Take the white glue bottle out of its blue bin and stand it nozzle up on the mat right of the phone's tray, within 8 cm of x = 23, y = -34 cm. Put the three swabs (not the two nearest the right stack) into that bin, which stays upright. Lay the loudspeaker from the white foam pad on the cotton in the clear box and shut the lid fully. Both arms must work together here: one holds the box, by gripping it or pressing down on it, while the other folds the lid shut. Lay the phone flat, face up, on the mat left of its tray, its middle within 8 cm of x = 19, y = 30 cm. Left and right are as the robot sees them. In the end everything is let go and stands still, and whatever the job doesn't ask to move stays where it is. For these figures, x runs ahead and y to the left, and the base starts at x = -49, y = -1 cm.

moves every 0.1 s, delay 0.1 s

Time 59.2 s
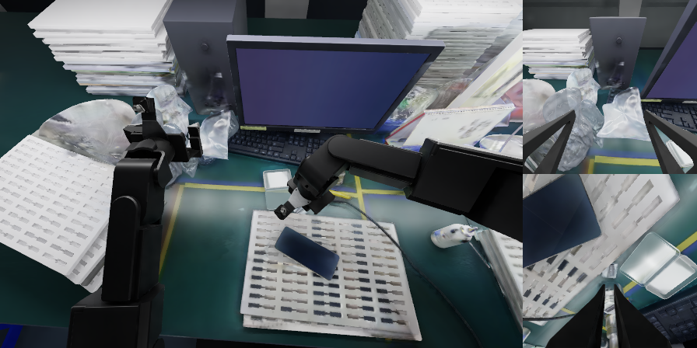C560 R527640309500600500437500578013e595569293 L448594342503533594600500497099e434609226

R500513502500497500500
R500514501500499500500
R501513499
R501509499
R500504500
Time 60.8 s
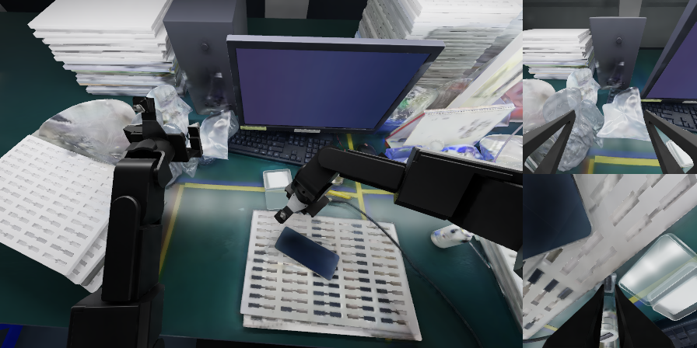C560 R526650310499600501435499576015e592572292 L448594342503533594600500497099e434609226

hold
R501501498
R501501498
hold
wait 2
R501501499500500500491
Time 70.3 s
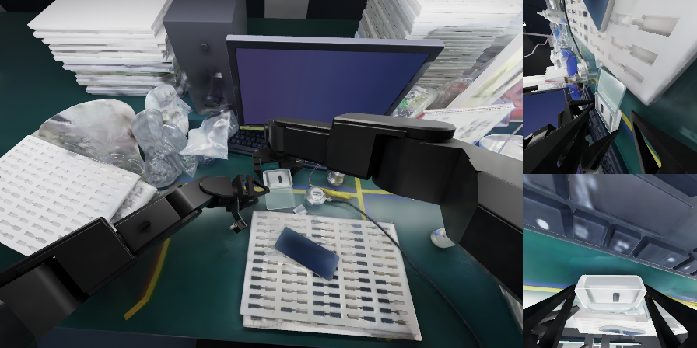C560 R509650337501597474600501509099e559564308 L499643318582554520448584487059e405590261

L501501503
L501501502
L502501502
L502500500
hold
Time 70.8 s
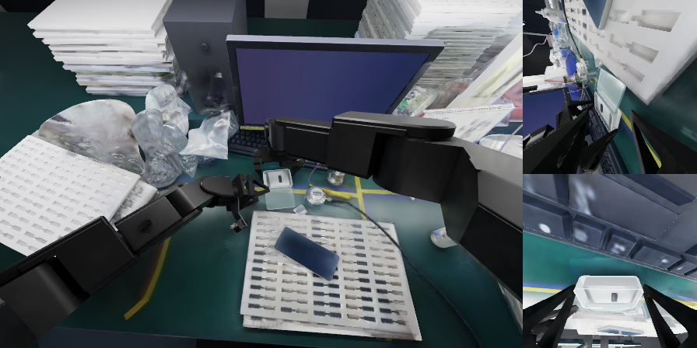C560 R510650338502597475600501510099e559564308 L499643319582554520447584487059e405590261

hold
hold
hold
hold
R500499500500500500495
R500499500500500500495
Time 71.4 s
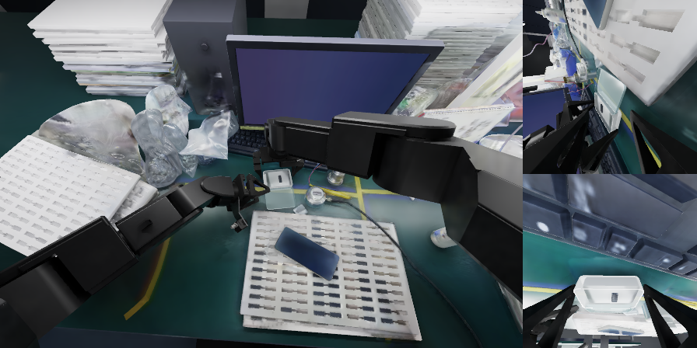C560 R510650338502597475600501510098e559564308 L499643319582554520447584487059e406590261

R500499500500500500495
R500499500500500500495
R500499500500500500495
R499499500500500500495
R499499500500500500495
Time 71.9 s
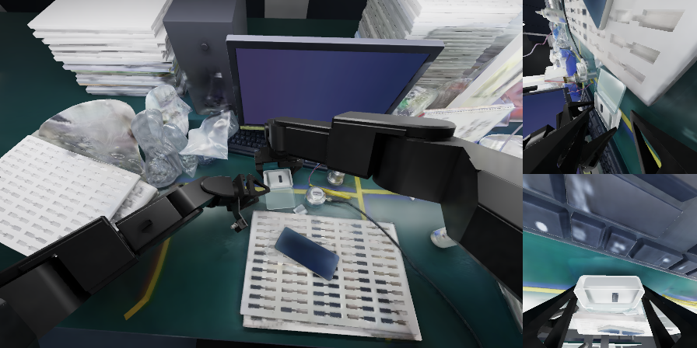C560 R510650338502597475600501509089e559564308 L499643319582554520447584487059e406590261

R500499500500500500495
R500499500500500500495
R499499500500500500509
hold
hold
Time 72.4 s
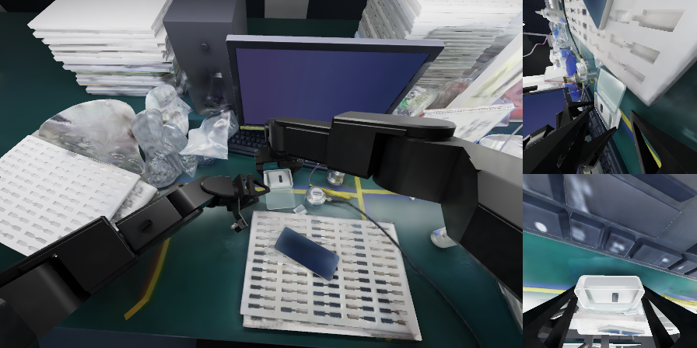C560 R510650338502597475600500509088e558564308 L499643319582554520447584487059e406590262

hold
L504501503500502500500
L509503506500504500500
L513503508500504500500
L516503506499503500500
L514503502
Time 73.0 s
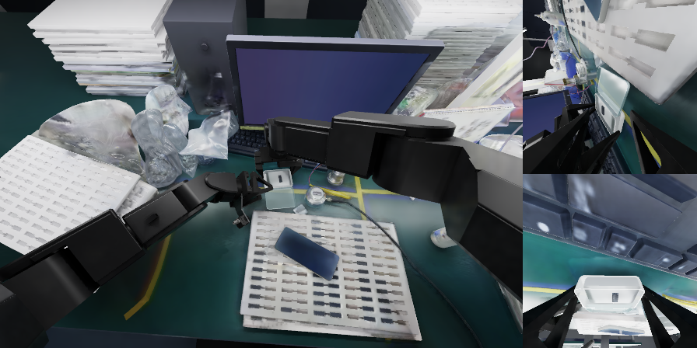C560 R510650338502597475600500509088e558564308 L503644321582554516446584491059e409590265

L513501501
L512497498
L511493497
L511486495
L512480493501500498500
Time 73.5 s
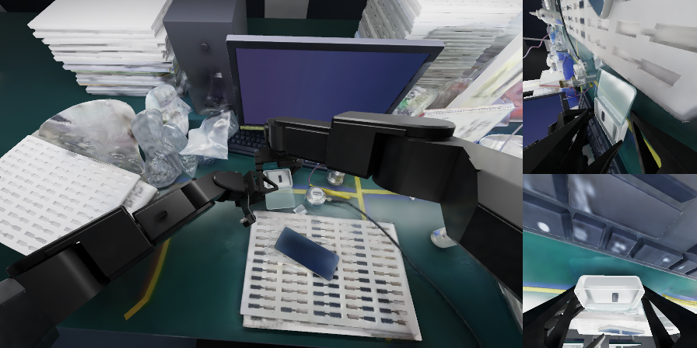C560 R510650338502597475600500509088e558563308 L505645321581557516444582488059e411591266

L511474495502497496500
L508472496502495495500
L506470501501494494500
L504471506501494494500
L501478514502492495500
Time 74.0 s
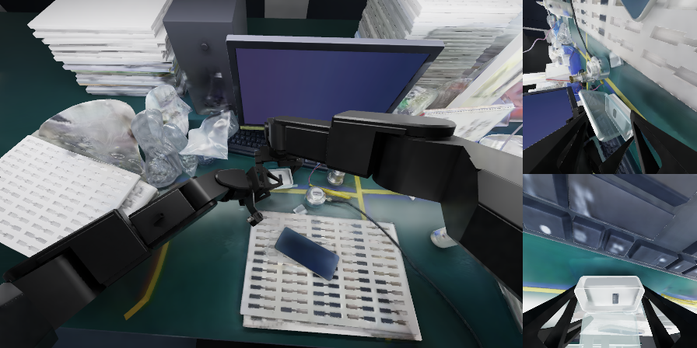C560 R510649338502597476600500509089e558563308 L508637322580555523447583484060e411591265

L500481518503491495500
R500501498 L499488521502492496500
R501501497 L499492523502493497500
R500502496 L500493518502495497500
R501502496 L501493515502496498500
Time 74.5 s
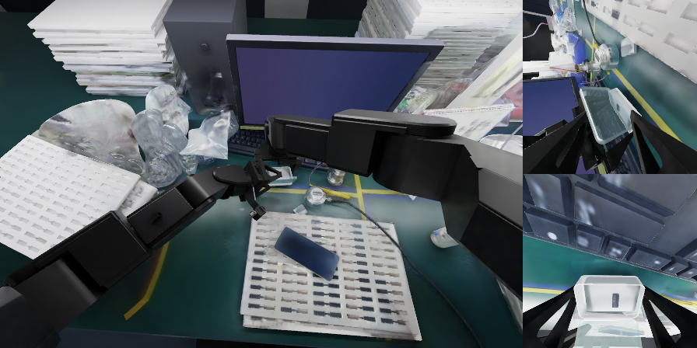C560 R510649339502597477600500509089e558563309 L507634326580552531452586481060e411592263

R501502496 L501493513501497498500
R500502496 L502493512501497498500
R501502496 L501493513502497498500
R500502496 L502492512502497498500
R500502497 L502492512502497498500
R500502497 L502492512502497498500
R500502497 L502493506501499498500
R499502496 L503493500501500498500
R499501496 L503494494502501498500
R500502497 L503495488501502499500
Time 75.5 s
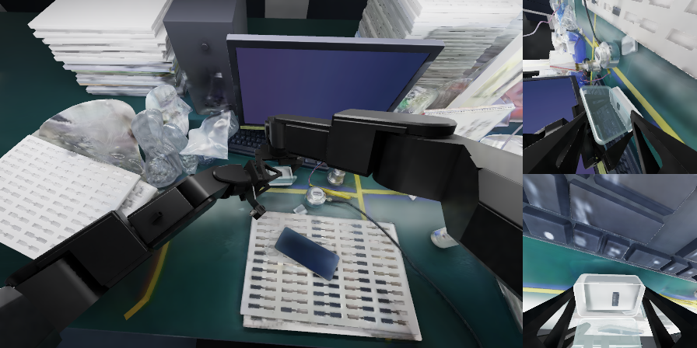C560 R510649339502597476600500508089e558563309 L507634326580551531453586481060e411592263

R499502496 L503497484501503499500
R499503497499500500500 L504496481501504499500
R499503495 L500500485
R500504495497500500500 L498500491
R500504494496500500500e494495503 L498499495
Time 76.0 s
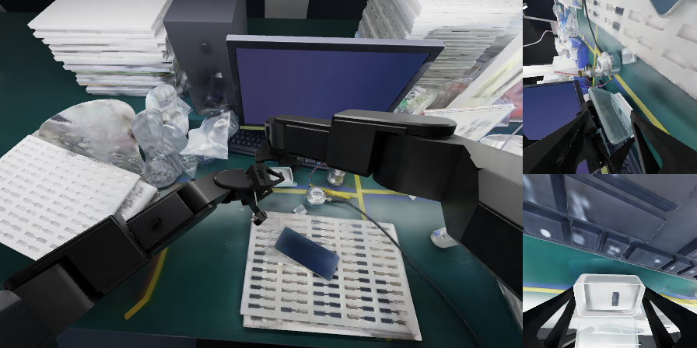C560 R510649338502596474600501509089e558563309 L509634322581550529453586483060e410592262

R500504495496500499500e492494503 L498498495
R501504495496498498500 L498498495
R501504496496499498500 L498498495
R502503497496501498500 L499500497
R503503499496501498500 L499500498
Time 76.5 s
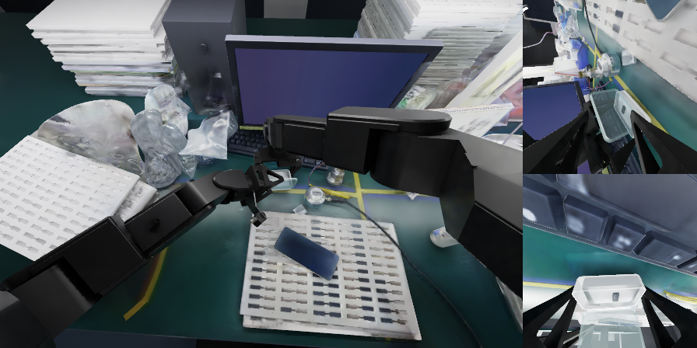C560 R509649335502594466599501510089e555561310 L508633321581550529453586484060e410592261

R503503501
R504503502
R504502502
R504502502e498495502
R504502502e498495502
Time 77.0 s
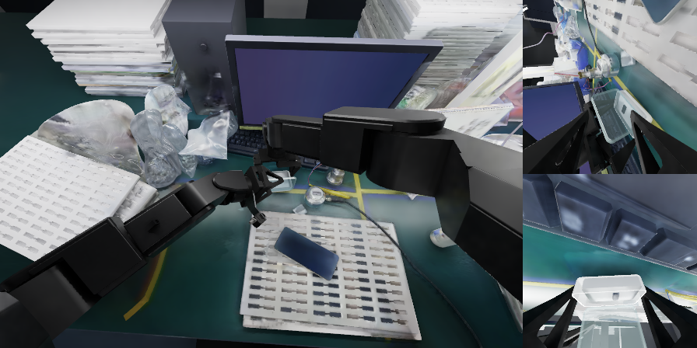C560 R509651334502593462600502509089e554561310 L508633321581550529453586483060e410592261

R505499505
R503497506
R503497506
R503498505
R503498504
R503499504
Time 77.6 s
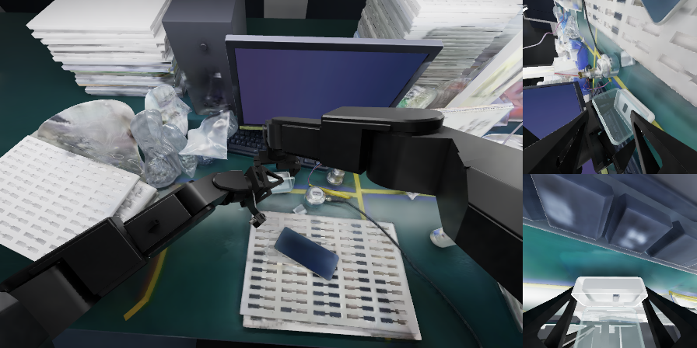C560 R509651333503593462599501510089e553561310 L508634321581550529452586483060e410592261

R502499504
R502499503
R502498503
R502498503
R500498502
R499498500
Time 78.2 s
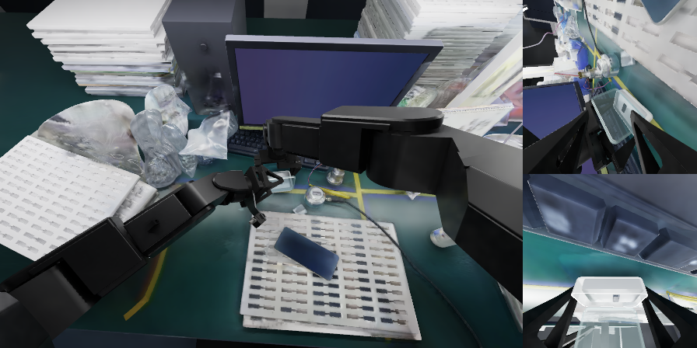C560 R510651334503593463600500510089e553561310 L508634321581550529452586483060e410592261

hold
R498498499
R497499499 L500499500500500500460
R498499499 L500499500500500500460
L501499500500500499461
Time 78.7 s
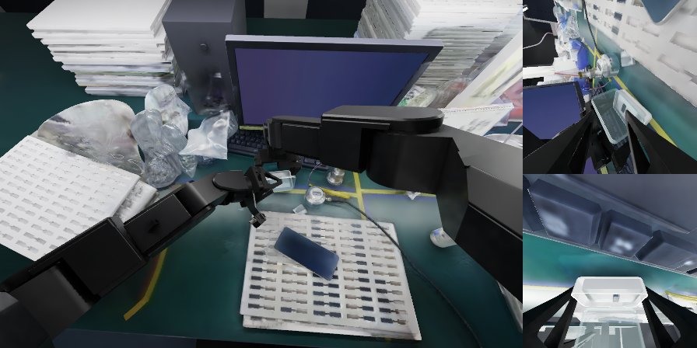C560 R510651335503593463600500509089e553561310 L508633321581550529453586484035e410592261

L501500500500500499482
hold
L500501501500500500505
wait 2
L499501501500498500500
L497502502500496500500
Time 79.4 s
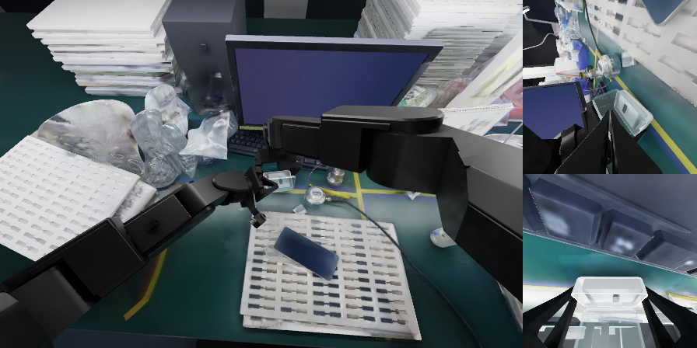C560 R510651334503593463600500510089e553561310 L508633321582550530453587484002e410592261

L496504505499494501500
L495506509498493502500
L497506513498492502500
L499507515498492502500
L502511514498492502500
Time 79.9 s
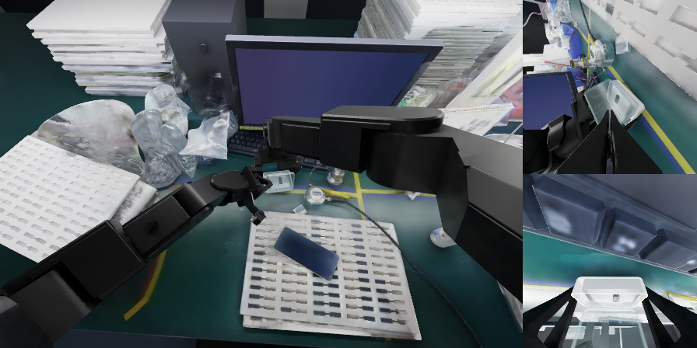C560 R510651334503593463600500510089e553561310 L504636325575554538451584477002e410593260

L501513514498492502500
L501514512498495501500
L502515509498496501500
L502516506
L504513504
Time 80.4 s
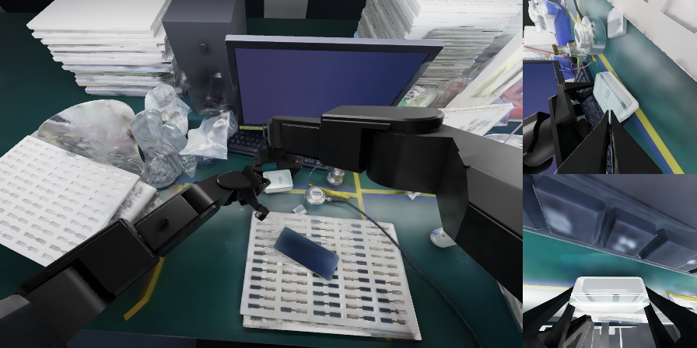C560 R510651334503593463600500510089e553561310 L503643329570557543451582470002e414595260

L503513503
L502514503
L502513501
L501512500
L500512500
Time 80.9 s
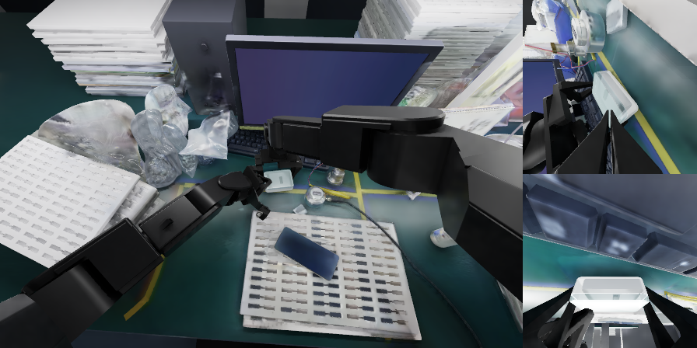C560 R510651335504593464600500509089e553561310 L504644331571555544453584472002e415596260

L500512500
L500512500
L500512500
L499512500
L499512500
R500500500499500500514 L499512500
R500500500499500500512 L499512500
R498500500500500501508 L499512500
R498500500 L499512500498499502505
L499512500498499502505
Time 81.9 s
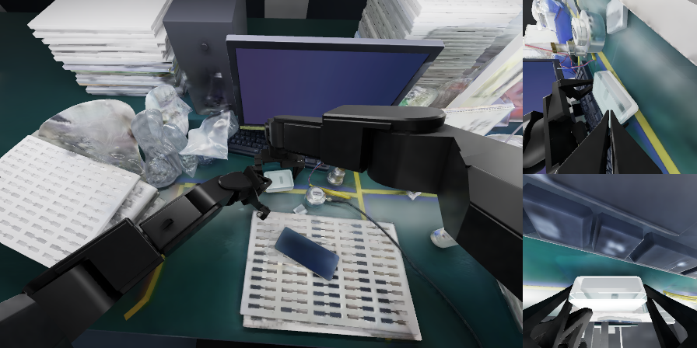C560 R511651335504593462600500509098e553561310 L504644331571555544453584472001e415596260

L499512500498499502505
L499505499498499503505
L498498499498499503505
L494489494499500502505
L491481490500501500505
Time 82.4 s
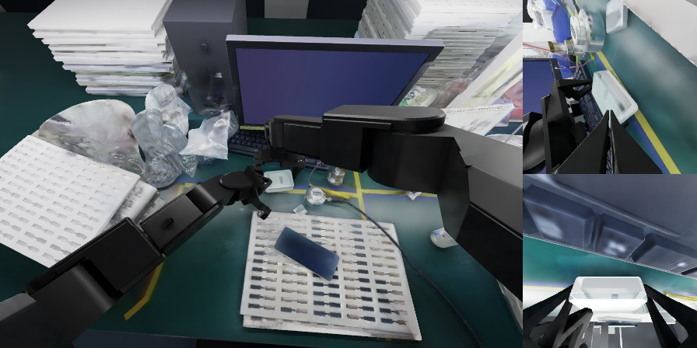C560 R511651335503593463600500510099e554560310 L504644330569558543451581469002e414595259

R501493500501501499500 L486473481
R501486499502501500500e508487506 L485469476
R499477499503499501500e515481508 L497472474498498501500
R508470504505498499500 L505478478495496505500
R510466499511499500500 L524477470490494509500
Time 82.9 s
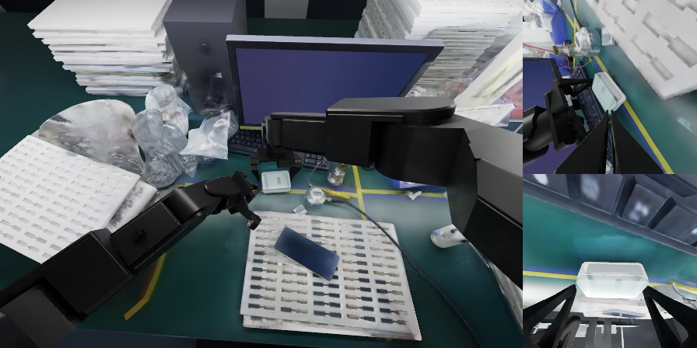C560 R508643333502594465600501509099e560556311 L495638319561567542446574461003e412596254

R510462492517499501500 L538476462485490512500
R517457485520496504500 L558469453484490510500
R523455482522495505500 L561469451482488511500
R544466479521496505500 L557474451480486512500
R557477479520497504500 L533486460479484526500e507435629
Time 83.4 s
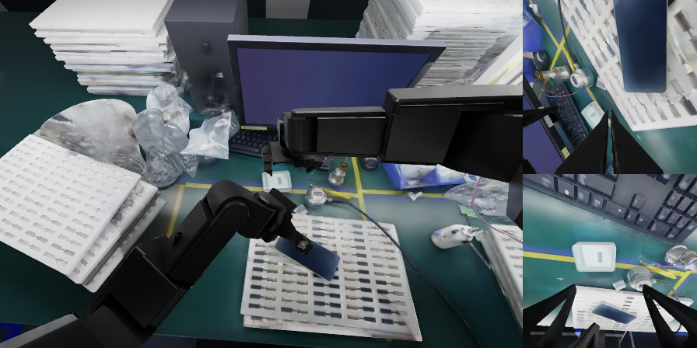C560 R521626329500600503599500511099e584551307 L515628297537588530444547432003e436600261

R568487477517500503500 L527496455473485530500e511391674
R567494472515499503500 L501510455473488544500e536383662
R567493475515499502500 L478529462477488545500e541409605
R569492477515500502500e567495432 L476534475487492537500e540443556
R570493479516501502500e562491425 L496525495501501515500
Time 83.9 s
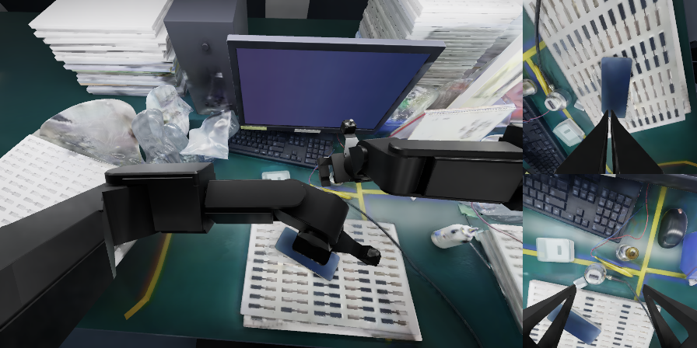C560 R554620322495593537599500513099e618547284 L524628280501600501450502413003e445577298

R573496475515503502500 L506520495
R574494478516503501500 L502514496e511490507
R575492481516503500500 L502505499e512480514
R568495482512503499500 L502497506503502501500
R564498484510503498500 L505496504
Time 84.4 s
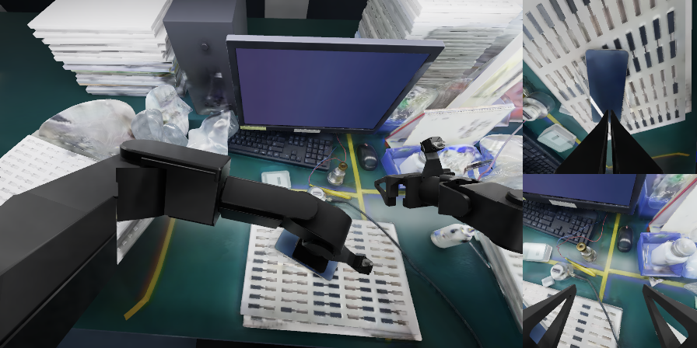C560 R582615314489577563599503514099e639537254 L525633279499600500451500413003e452570304

R550501491507504498500 L504498498e512482511
R543505492503505496500 L504498498e515477514
R524503498502502497500 L502496505503503501500
R516505498499502498500 L502498501
R514503499499502497500 L501501497
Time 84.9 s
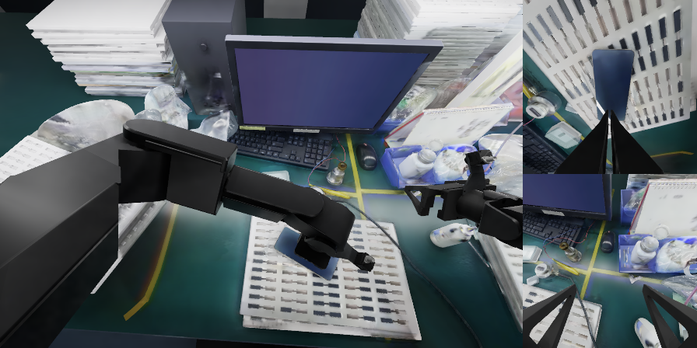C560 R595614311489569571599503513099e643527245 L526633279499600502450501414003e455565307

R514503498499502497500 L501500498
R513502499499502498500
R513503499499502497500
R510502499
R504501499
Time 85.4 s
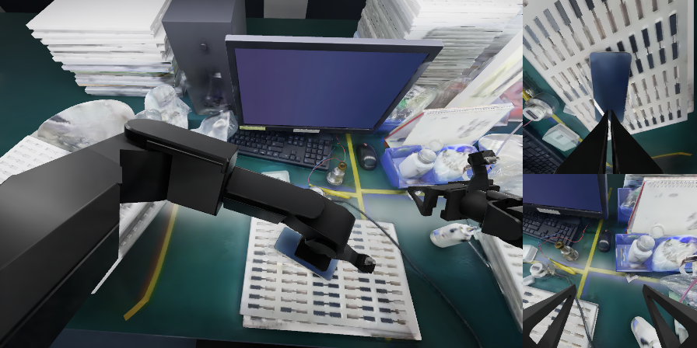C560 R598615311491570571599501511099e643526244 L526633279499600501450500413003e456564308

R502500500
R502500500
hold
hold
hold
L500504499500500499540
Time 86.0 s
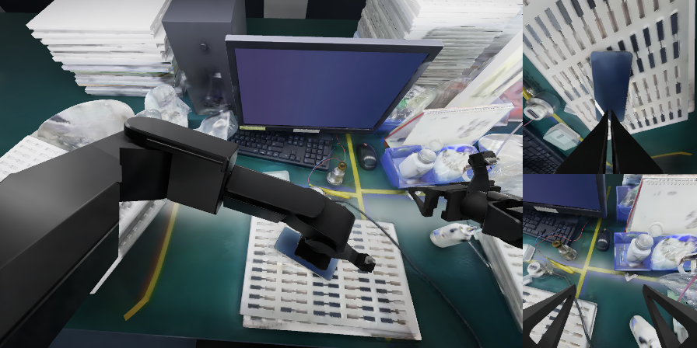C560 R599615310492570571599501511099e643526244 L526633279499600501450500413003e456564308

L501508499500500499540
L499511499500501500540e508494503
L499514499500501501540e510493503
L498513504502501502540
L500512505501499501523
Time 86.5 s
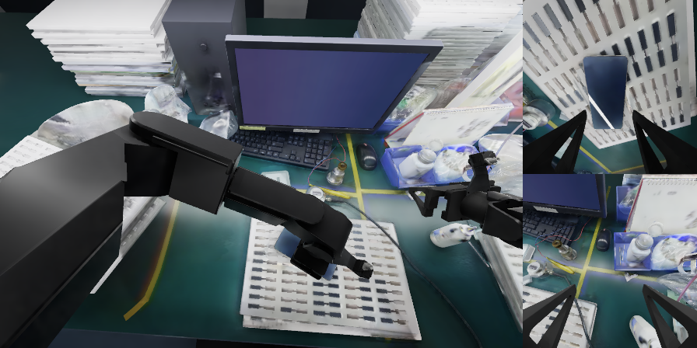C560 R599615310492570571599501511099e643526244 L527636277501600499448500414082e458563308

L498514503501499501508
L499515501
L499515498
L499515499
L499513501
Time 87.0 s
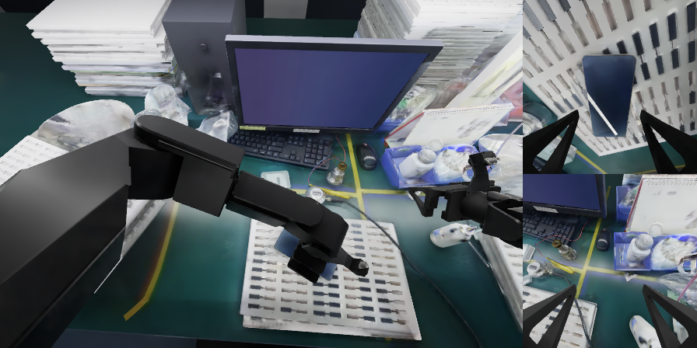C560 R599615310492570571599501511099e643526244 L526641278501600500449501414089e459564308

L499512501
L499512500
L499511499
L499508499
L499505500
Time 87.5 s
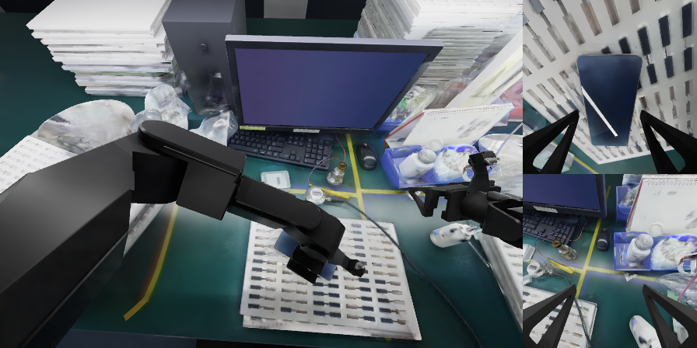C560 R599615310492570571599501511099e643526244 L526645278500600500449500414089e460566307

L500504500
L500504500
L500504500
L499503499
L499502499
hold
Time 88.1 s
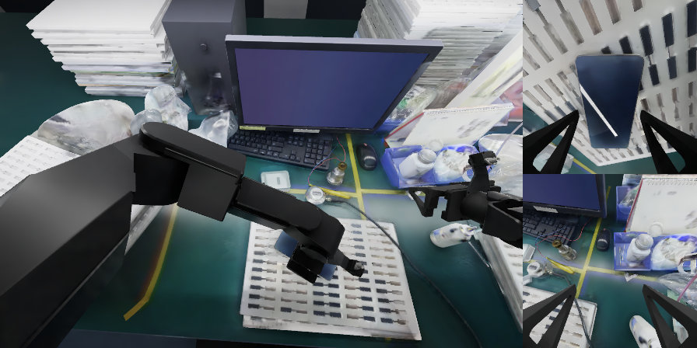C560 R599615310492570571599501511099e643526244 L526646278500600500449500414089e460566306

hold
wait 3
L500500500500500500460
L500500500500500500460
L500500500500500500460
L500500500500500500460
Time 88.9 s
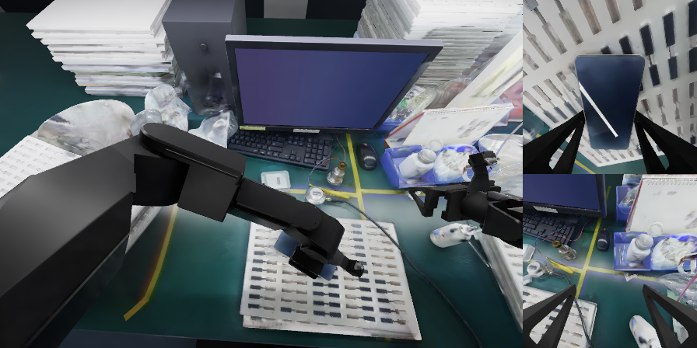C560 R599615310492570571599501511099e643526244 L526646278500600501449500414069e460566306

L500500500500500500460
L500500500500500500460
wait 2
L498494503
L497489506
L496477506
L496466507
